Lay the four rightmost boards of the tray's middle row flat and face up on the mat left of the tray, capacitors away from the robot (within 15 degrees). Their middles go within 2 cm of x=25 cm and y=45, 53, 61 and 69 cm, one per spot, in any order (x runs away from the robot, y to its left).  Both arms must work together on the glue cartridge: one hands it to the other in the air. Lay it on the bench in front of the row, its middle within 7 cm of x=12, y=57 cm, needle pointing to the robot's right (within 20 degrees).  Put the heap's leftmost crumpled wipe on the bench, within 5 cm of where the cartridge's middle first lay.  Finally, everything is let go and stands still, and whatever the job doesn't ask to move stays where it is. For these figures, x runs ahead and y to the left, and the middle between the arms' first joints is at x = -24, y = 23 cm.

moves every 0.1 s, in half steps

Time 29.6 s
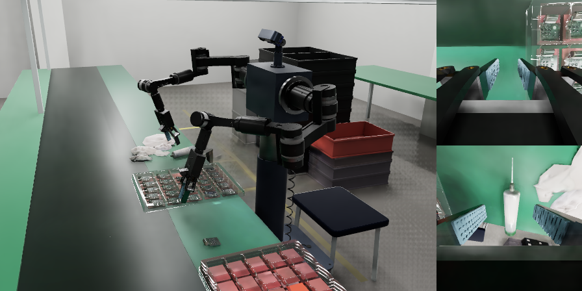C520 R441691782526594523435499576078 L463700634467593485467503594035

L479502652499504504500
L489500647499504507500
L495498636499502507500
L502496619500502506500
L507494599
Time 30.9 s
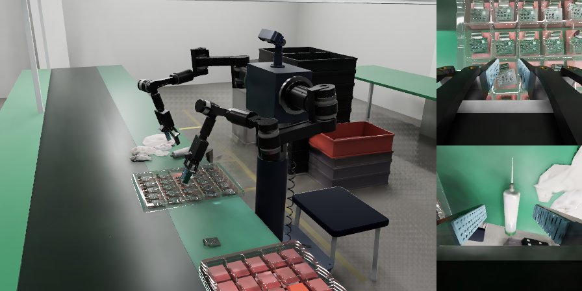C520 R441691782526594523435499576078 L462699677460591487469500595035

L501510496500496500500
L500506497
L500506497500496500500
L500508497
L500506497500496500500
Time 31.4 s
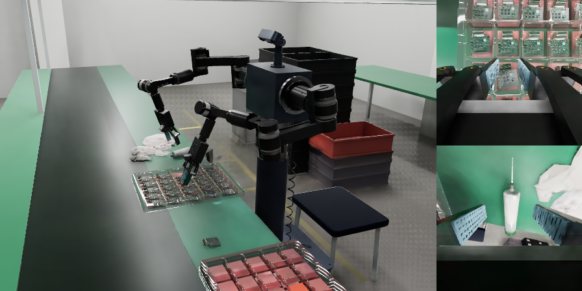C520 R441691782526594523435499576078 L462701675461591485465500594035

L500506497
L501506498498498499500
L501506498
L500504500500498500500
L498504499
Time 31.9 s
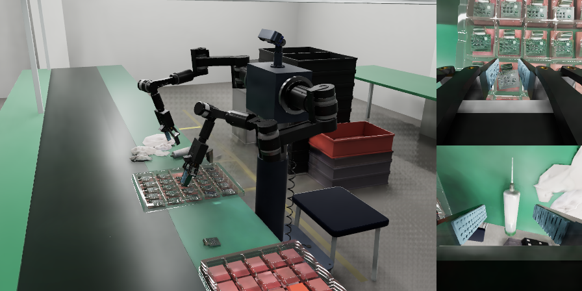C520 R441691782526594523435499576078 L462703675462591484463501593035

L500504497500498500500
L501504498500496500500
L500504500
L500504500
L500504497500498500500
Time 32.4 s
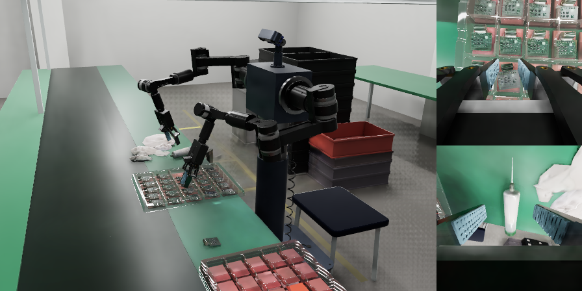C520 R441691782526594523435499576078 L462704674462591483461501592035

L500504497
L500504500500498500500
L500504497
L501504498500498500500
hold
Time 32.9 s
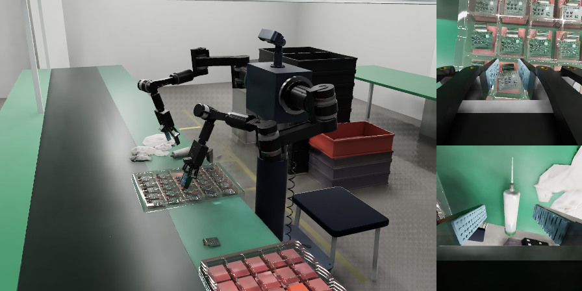C520 R441691782526594523435499576078 L462705674462591482459501591035

hold
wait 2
L500500500500500500495
L500500500500500500495
hold
hold
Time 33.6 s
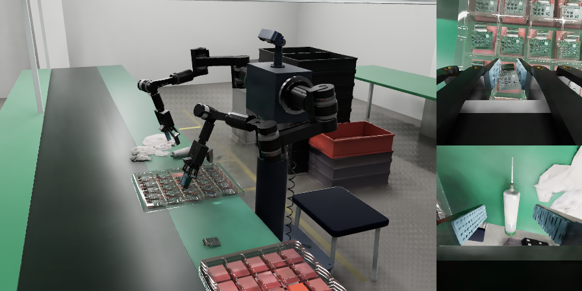C520 R441691782526594523435499576078 L462705674462591482459501591029

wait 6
L500500503
L499500504501504498500
L500506503
L500508500
L500506500
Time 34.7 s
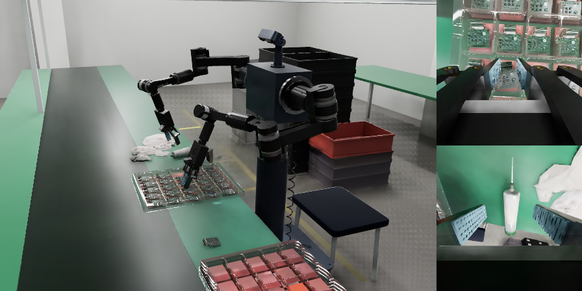C520 R441691782526594523435499576078 L462706675463591483460500592029

L500506500
L501506498
L501506498
L500506497
L500504497
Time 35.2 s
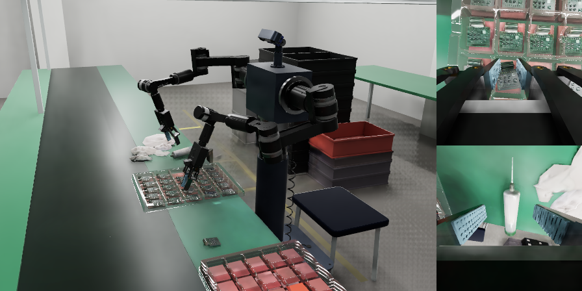C520 R441691782526594523435499576078 L462707674463591483460501592029

L500502500
L500504500
L500506500
L500504500
L499504502
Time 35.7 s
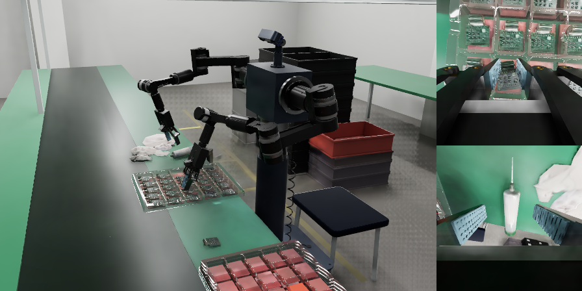C520 R441691782526594523435499576078 L462708674463591483460500592029

L499504502
L500504500
L500506500
L500500500
L500500500
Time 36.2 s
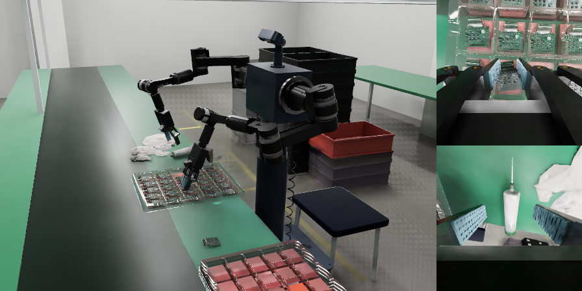C520 R441691782526594523435499576078 L462709674462591483461501592030

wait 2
L500500500
L500498500499498502500
L502498501499498502482
L502500501500500500482
L499500502500500500489
L500502500
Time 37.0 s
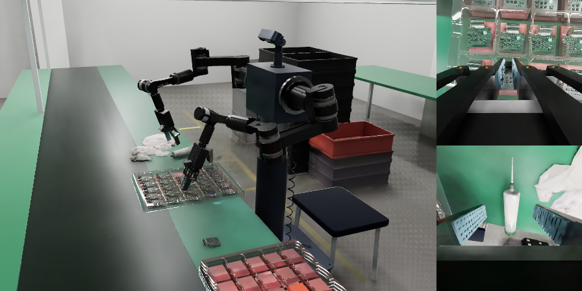C520 R441691782526594523435499576078 L462708673462591482460501592013

hold
hold
L502482501
L502466501
L502444489
L504428474
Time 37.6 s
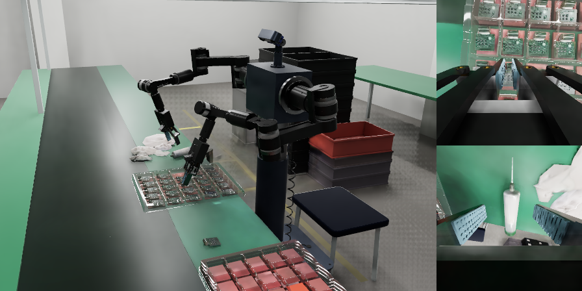C520 R441691782526594523435499576078 L463702673462591482460501592012

L507436456
L510450445
L506474466
L501494490
hold
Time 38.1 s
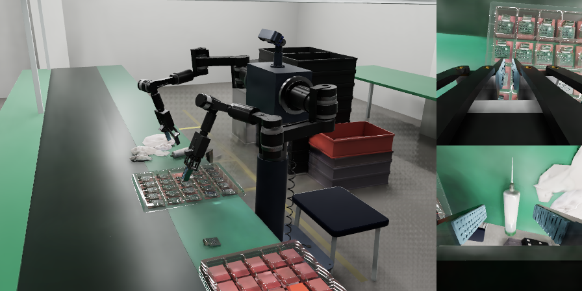C520 R441691782526594523435499576078 L464691663462591482459501591012

hold
hold
L498506509500502500518
L497514516502504501518
L498510514502502501513
L498510511500502500500
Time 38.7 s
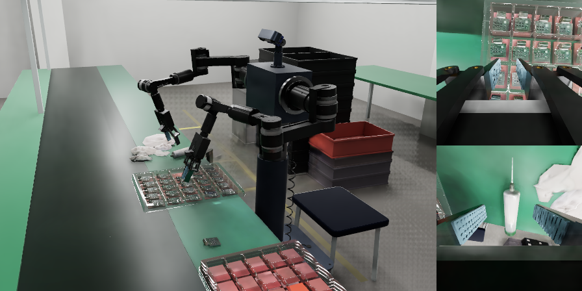C520 R441691782526594523435499576078 L464693666461591483461500592029

L498510514
L497510513500502500500
L497510513
L498508511500502500500
L498508511
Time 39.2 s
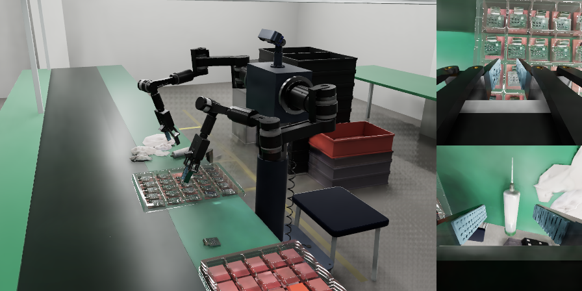C520 R441691782526594523435499576078 L463696670461591484462500593029

L499508510501502498500
L499506507
L498504506500502500500
L498504509
L499506507
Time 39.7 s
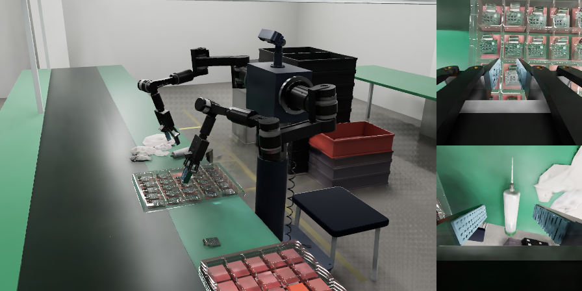C520 R441691782526594523435499576078 L463697672461591485464500593029

L500504506
L499504504500502500500
L499504504
L499502504
L499502504
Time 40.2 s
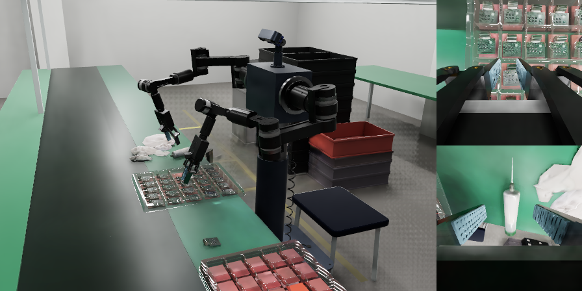C520 R441691782526594523435499576078 L463698673461591485465500593029

L499502504
L499504504
L499504504
L500502503500502500500
L500502503
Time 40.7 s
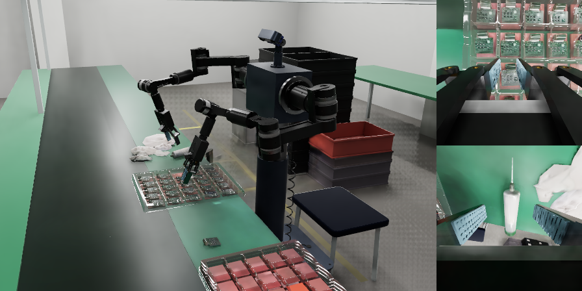C520 R441691782526594523435499576078 L463699674461591485465500594029

L499502504
L499504504
L499504504
hold
hold
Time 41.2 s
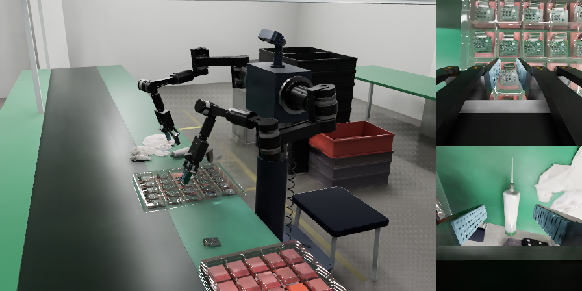C520 R441691782526594523435499576078 L462699675461591485465500594029

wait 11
L500504500
L500508500
L500508500
L498506499
L498506499
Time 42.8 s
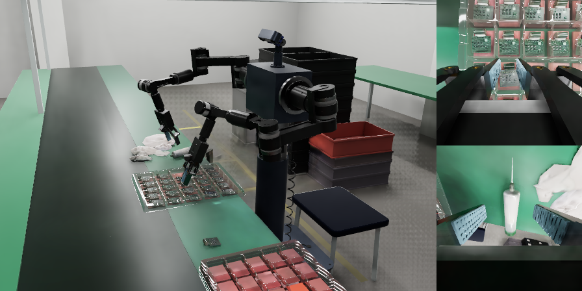C520 R441691782526594523435499576078 L462701674461591485465500594029

L500506500
L500506500
L500504500
L500504500
L500506500
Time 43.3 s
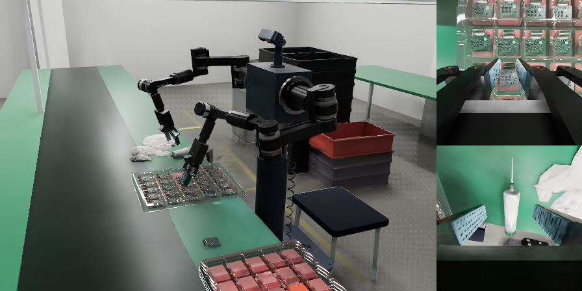C520 R441691782526594523435499576078 L462703674461591485465500594029

L500504500
L500504500
L500506500
L498506499
L500504500500498500500
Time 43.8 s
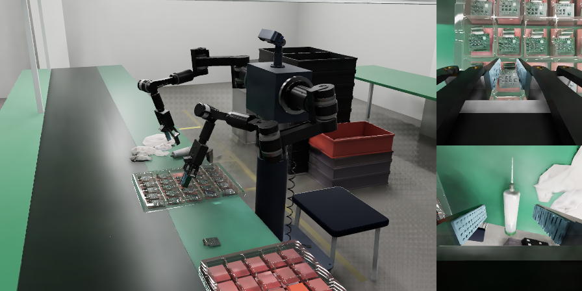C520 R441691782526594523435499576078 L462704674461591485465500594029

L500504500
L500504500
L500504500
hold
hold
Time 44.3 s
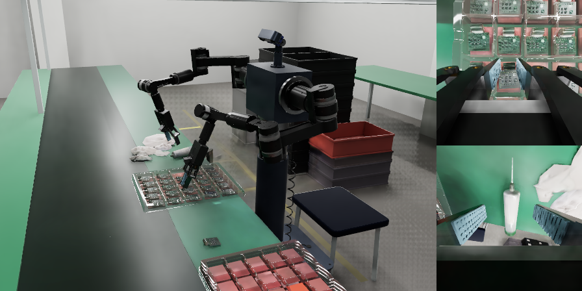C520 R441691782526594523435499576078 L462705674461591485465500594029

hold
hold
L500500500499500502506
L500500500499500502506
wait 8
L500504500501498498500
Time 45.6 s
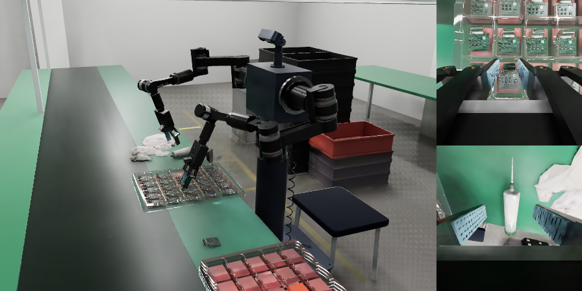C520 R441691782526594523435499576078 L462705674461591485465501594033

L502508501
L502508501
L502506501
L500506500
L500506500
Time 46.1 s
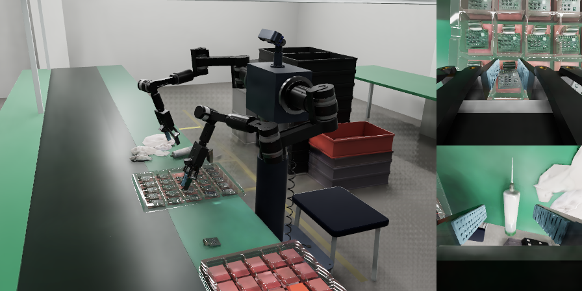C520 R441691782526594523435499576078 L462707675461591485464500593033

L500506500
L500506500
L500506500
hold
L499502502
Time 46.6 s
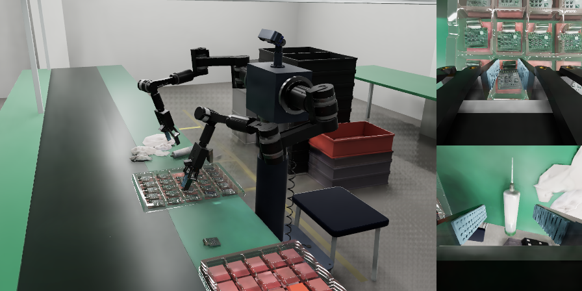C520 R441691782526594523435499576078 L462708675461591485464500593033

L500504500
L500504500
L500504500
L500506500
L500506500
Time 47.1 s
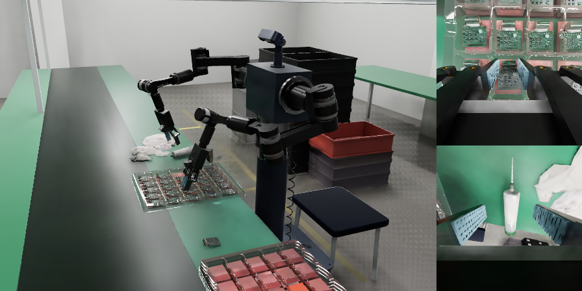C520 R441691782526594523435499576078 L462709675461591485464500593033

L500504500
L500504500
L500504500
hold
hold
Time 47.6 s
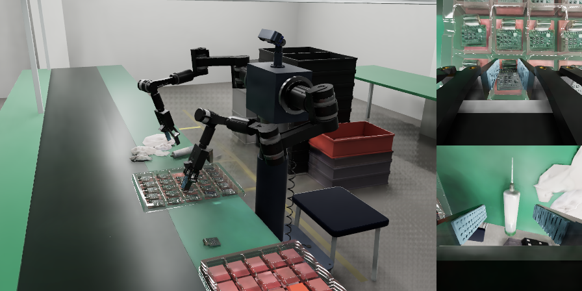C520 R441691782526594523435499576078 L462710675461591485464500593033

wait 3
L500500500498498499500
L500498500
L500498500500500500485
L500500500500500500485
L500500500500498500490
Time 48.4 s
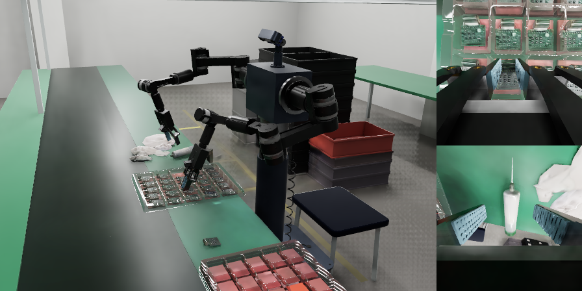C520 R441691782526594523435499576078 L462709675461591484464501593026

L500500500500500500493
L500500500500500500493
L500500500500500500493
L500482500
L500464500
L501444487
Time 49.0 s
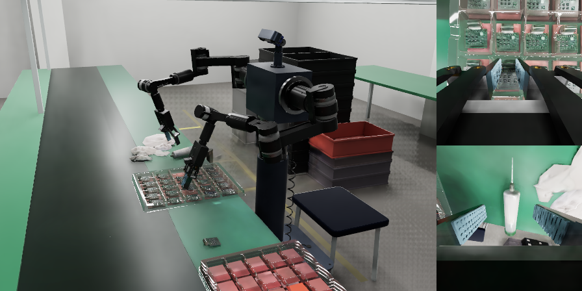C520 R441691782526594523435499576078 L463704675462591485464501593026

L504430474
L508438457
L512450447
L506472466
L501492490
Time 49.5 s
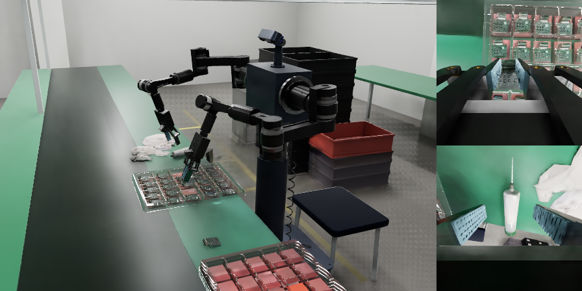C520 R441691782526594523435499576078 L464692665462591484463501593026

hold
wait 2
L498502493
L497508470
L496514444501500498490
L494520418503500497490
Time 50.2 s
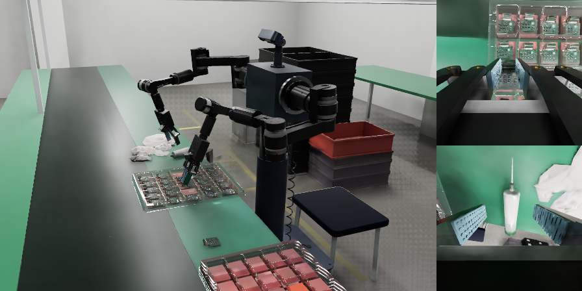C520 R441691782526594523435499576078 L464694660462591485464501593026

L499526395504500498490
L506528378504500498490
L516530366
L525530359503500500490
L534528357
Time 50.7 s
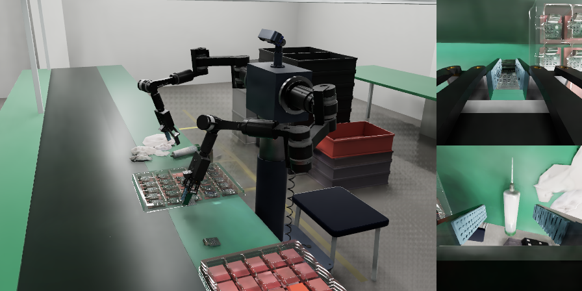C520 R441691782526594523435499576078 L467702624463592488466498594025

L544524361499498502490
L551520372
L553516384499498502490
L553512400497498503490
L547508419
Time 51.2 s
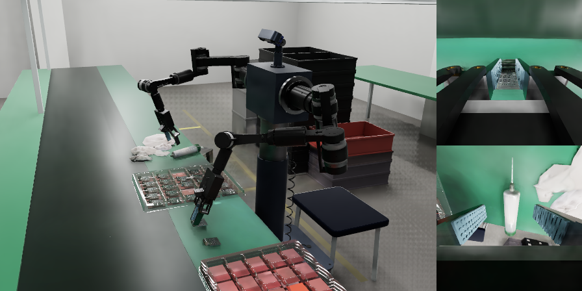C520 R441691782526594523435499576078 L480706594461591487466499594025

L536506441497498500490
L520502467
L508500488
hold
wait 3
L500504500
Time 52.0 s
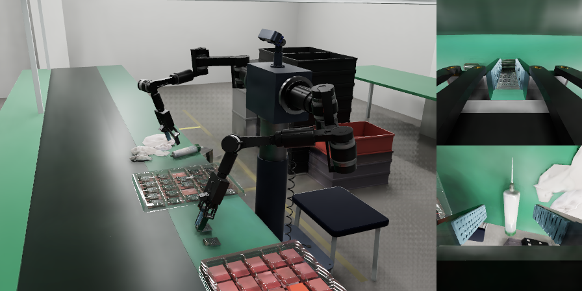C520 R441691782526594523435499576078 L484707588461591486466500594025

L500508500
L499508502499502502490
L500508500
L500510500
L500510500
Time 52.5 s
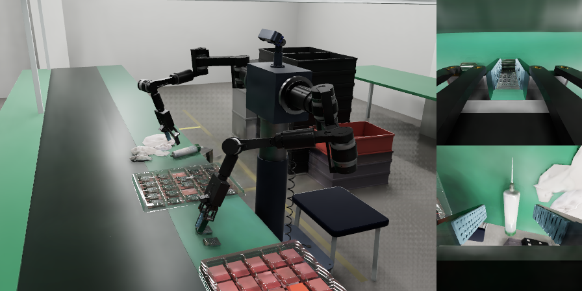C520 R441691782526594523435499576078 L484709588460591485467501594025

L500504500502500501514
L500500500502500501508
L500500500500500500506
hold
hold
